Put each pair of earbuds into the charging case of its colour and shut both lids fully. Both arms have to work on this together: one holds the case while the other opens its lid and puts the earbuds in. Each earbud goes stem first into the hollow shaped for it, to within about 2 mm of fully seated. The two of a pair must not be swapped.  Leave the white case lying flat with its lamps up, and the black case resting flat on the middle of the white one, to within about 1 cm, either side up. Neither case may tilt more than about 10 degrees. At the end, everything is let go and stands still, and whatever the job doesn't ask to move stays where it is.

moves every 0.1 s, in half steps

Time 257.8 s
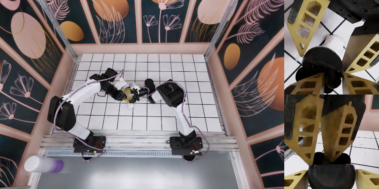C560 R463711372403502476476503597050 L463708368544590503564471429015

R500494502
R500492502
R498492502
R498492502
R500492502
R500492502 L500496500500500498514
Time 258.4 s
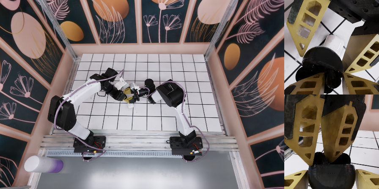C560 R463711373403502476476503597050 L463708368544590502564471429017

R498492502 L498494500500500498511
R500492500 L498496498500500500507
R500494496 L494498498
R500496496 L494500496
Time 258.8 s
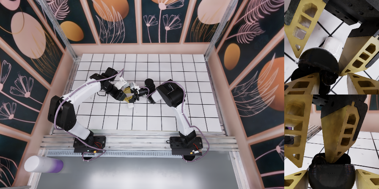C560 R463710373403501477477502597050 L464707369545589503564470429026

R502496496 L494502496
R502498496 L492502496
R502498496 L492502496
R502498496 L494502496
R502498496 L494502494
R502498496 L494502494
R502498496 L494502496
R502498496 L496502496
L496502496
L496502496
L496502496
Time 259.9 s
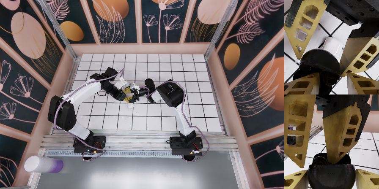C560 R463710373403501476476502597050 L464707369545589503564470429026

L498502496
L498502496
L498502496
L496500496
L496502496
L498502496
L498500496
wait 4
L496498498
L492494496
L488488495
L484482495
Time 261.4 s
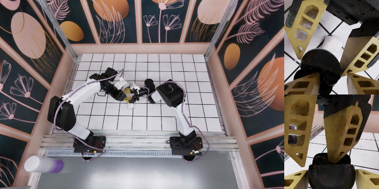C560 R463710372403501475475501597050 L463707368544590503564470429026

R500500504 L480474495
R500500504 L476466497
R500502506 L472454495
R502502506 L470444495
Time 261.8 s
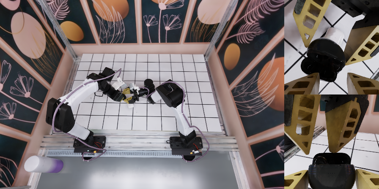C560 R462709372403501474474500597050 L458706366541591500566470431026

R529502511498510498490 L482448503504504494500
R553504514496518496490 L501450514512506489500
R577510514494526494490 L513458519513506487500
R585512516494532492490 L517460523513504487500
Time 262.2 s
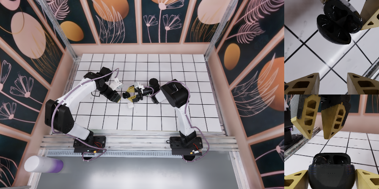C560 R471707374402501482482500598050 L455704364539592497567470432026

R581512516494534492490 L519460525515504487500
R581514516494534492490 L519460527515504487500
R581516518494534492490 L517466523513504487500
R585520518492534492490 L513478515510502490500
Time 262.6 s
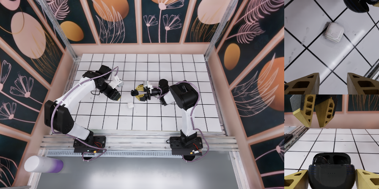C560 R483705376400502497497501600050 L456701366541591501565472430026

R559522513492524492490 L510488508504502492500
R559520511492524492490 L510494506502502494500
R567522513492526492490 L508496508
R581526510488530491490 L506498508
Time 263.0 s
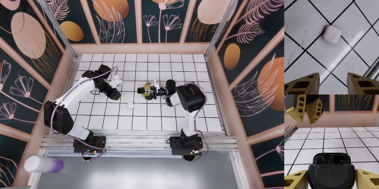C560 R496703379401503513513499599050 L457699366543590501564470429026

R563530511486526493490 L504500506
R560532509484526493490 L529512511506500498508
R566534509482526493490 L555522515510502498508
R580532508482530491490 L575532518512502495505
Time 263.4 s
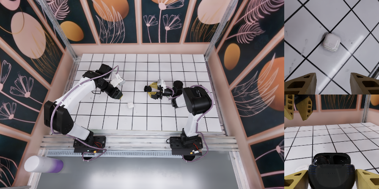C560 R507702382404505526526499596050 L461698368547588506561472426033

R564530509484524493490 L559536511506500500500
R560532507484524493490 L555550515504496502500
R564540505480524493490 L557558517504494504500
R580540506478530493490 L571564519506496506500
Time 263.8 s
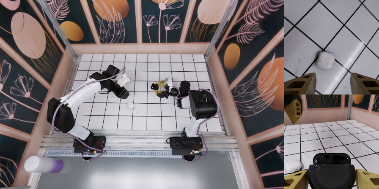C560 R519700384408507539539498592050 L472700370551586509557474422034

R564536505480524495490 L555558513504494506500
R560536503480524497490 L553554518506492506500
R564540503478524497490 L557554521510492504500
R578538504478528497490 L571560523510494504500
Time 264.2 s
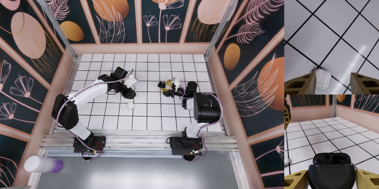C560 R531700387415509552552498586050 L482704372553584512555477420034

R562536503480522497490 L553556518508494506500
R558538501480522497490 L553552522508492504500
R562540503478524499490 L561546525512492501500
R578538504478528499490 L575550526514494501500
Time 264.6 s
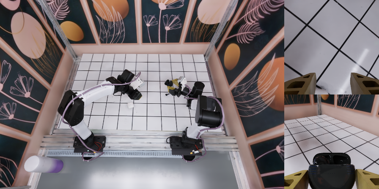C560 R542699389423511563563498578050 L491710374553583514554480418034

R560538503480522501490 L561542523512494501500
R558536503480522501490 L565532529516494499500
R562534507482524501490 L572528535518494497500
R579528510482528499490 L586534536520494495500
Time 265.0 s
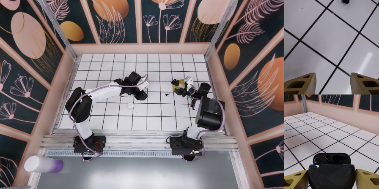C560 R554700390432514572573499568050 L501714376555582518552484416034

R562526509484522499490 L565534525514494497500
R563522513486522499490 L563534525514492499500
R567520515486524501490 L569530529516492497500
R583518516486528501490 L588532534520494495500
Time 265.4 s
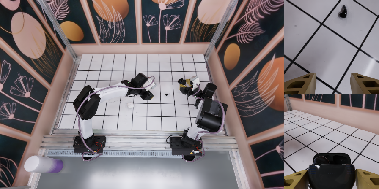C560 R563700392441516579580499560050 L509717379557580521550487415034

R565518513488524501490 L567532523514494497500
R565520515488522501490 L565532523514494499500
R567522515488524501490 L567528527516492497500
R577520516488526501490 L577528528518494495500
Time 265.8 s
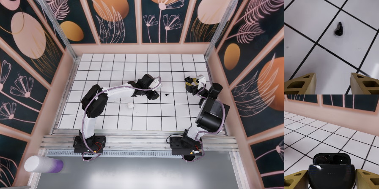C560 R576698394454517587588497547050 L521719382560576525548492413034

R569524515486524503490 L565532519516494497500
R539530510486514505490 L555536515512494499500
R516536507484506507490 L545536518512492499500
R506540506484504507490 L543536518510492500500
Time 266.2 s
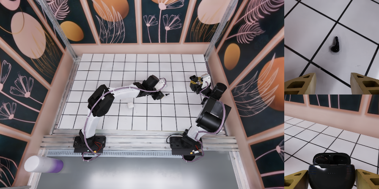C560 R583697395461518590592496540050 L529722383562574528547495412034

R504538506486502507490 L537538514510492500500
R504536506486502507490 L533538510508494502500
R504534504488502507490 L528534509508494502500
R502532504488500507490 L526532509508494502500
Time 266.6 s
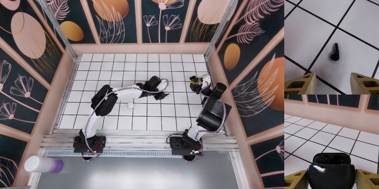C560 R583699395462519590592498539050 L532724385562573529546496412034

R500522502492500504490 L526532507508494500500
R500512502 L526534507508494502500
L524534505506494502500
L518532503506494502500
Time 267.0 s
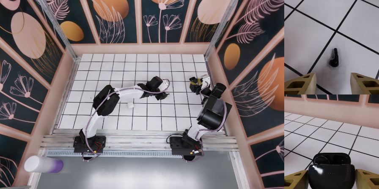C560 R583702395462522590592501539050 L535725385563572530546497411034

L514528503506494502500
L510528504506492502500
L510530502504492504500
L508530502504492504500
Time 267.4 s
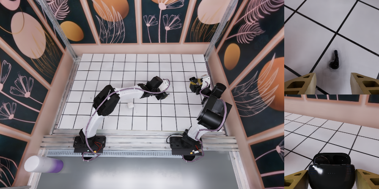C560 R583702395462522590592501539050 L535724386563571531546497411034

L508530500504494504500
L506526500502494504500
L504516502
L500504506
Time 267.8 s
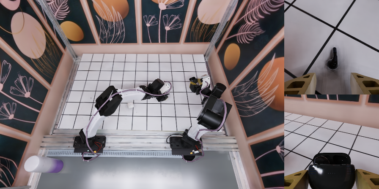C560 R583702395462522590592501539050 L536729385560572533548500412034

L500496506
L502494504
L502496502
hold
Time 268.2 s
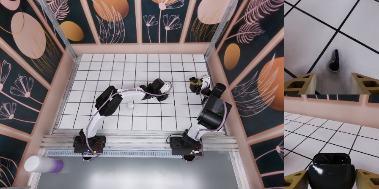C560 R583702395462522590592501539050 L537728386561572534549500413034

hold
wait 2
L508512504
L514520505
L518526507
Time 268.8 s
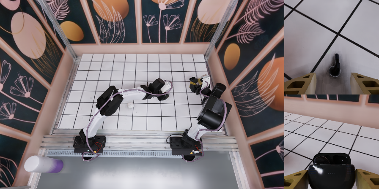C560 R583702395462522590592501539050 L538729387561571535549500413034

L510522504
L508518502
L508512500
L510514502
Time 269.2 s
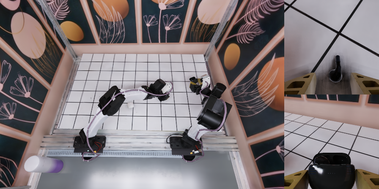C560 R584701396462522590592501539050 L539732388561572534549500413034

L508514500
L508518498
L506518498
L506516498
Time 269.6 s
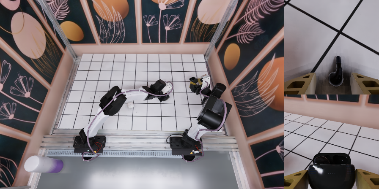C560 R584701396462522590592501539050 L540735388560572534549500413034

L506510498
L506506498
L504506496
L504506496
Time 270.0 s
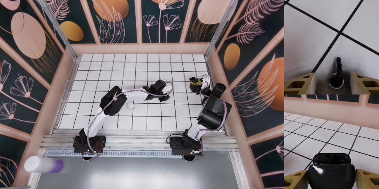C560 R584701396462522590592501539050 L540735388561572534549500413034

L502506496
L502506496
L502506496
L502504496
L500506496
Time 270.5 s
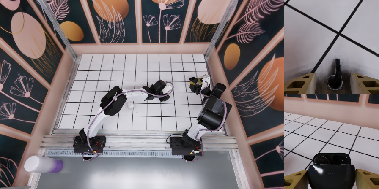C560 R584701396462522590592501539050 L541735388561571534549500413034

L498504496
L498504498
L496504498
L496504498
L496504498
L496504498
L498504498
L498504498
L496504498
L498504498
L498504498
L498504498
L498504498
L498504498
L498504498
L498504498
L498504498500500500477
L498504498500500500477
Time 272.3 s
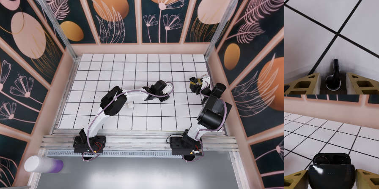C560 R584701396462522590592501539050 L541735388561571534549500413019

L496504500500500500487
L496502502
L496504500
L496504502
L496502500500500500506
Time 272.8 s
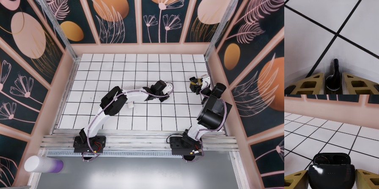C560 R584701396462522590592501539050 L541735388562571534549500413015

L496504500
L494504500
L494504500
L494504500
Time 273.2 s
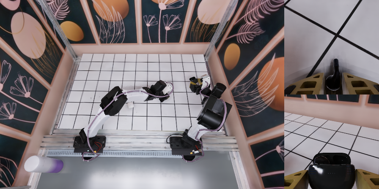C560 R584701396462522590592501539050 L542735388562570535549500413015

L496502498
L496504496
L496502496
L496504498
L496504498
L496504496
L496504496
L496504496
L496502498
L496504498
L496502498
L498502496
L496502496
L496502498
L496502498
hold
L492482496
L486464497
L466444494500504506500
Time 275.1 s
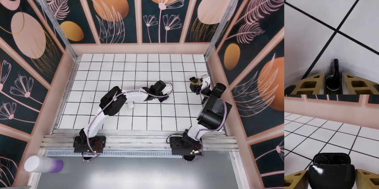C560 R583701396462522590592501539050 L540735387561571534549500413015

L454426494504508506500
L464424502508510502500
R478500495500494500490 L460418510512512497500
R456502492500488502490 L459410514518516491500
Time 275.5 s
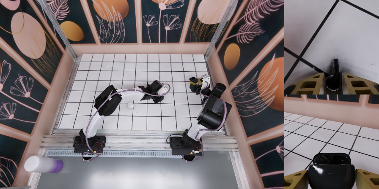C560 R583701395462522590592501539050 L530735383552580529547502412015

R447504490500486502490 L463406514518518489500
R427506483502478504490 L463402516521520487500
R415506476502472504490 L467402518523522485500
R405502474504468504490 L463408512523524485500
